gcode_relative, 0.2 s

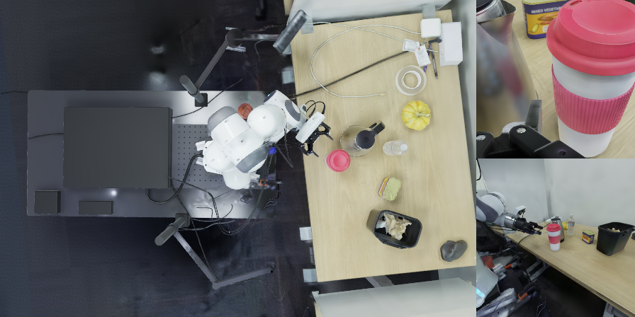R 376 35 147, 71 -59 -40, -64 -77 0, 88. Camera 54 -12 1997, -2 0 -100, 100 1 -2

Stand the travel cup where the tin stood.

G91 G1 X7.2 Y-9.0 Z5.1 A-0.1 B0.3 C0.2 S87.8
